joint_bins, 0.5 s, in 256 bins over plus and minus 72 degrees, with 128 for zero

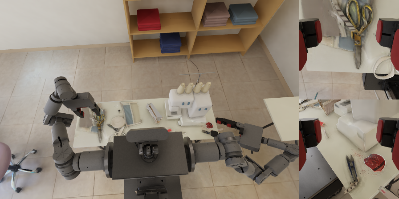R joints 81 -50 147 60 -87 118 -91, 217 -500 136, 49 79 -38, 79 -58 -19, 106. L joints -149 -61 125 -111 -73 134 -65, 382 437 151, 0 0 -100, 0 -100 0, 106. Camera -104 -7 1280, 46 -2 -89, -7 -100 -2

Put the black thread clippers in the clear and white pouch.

122 121 131 83 123 122 63 255 128 128 128 128 128 128 128 255
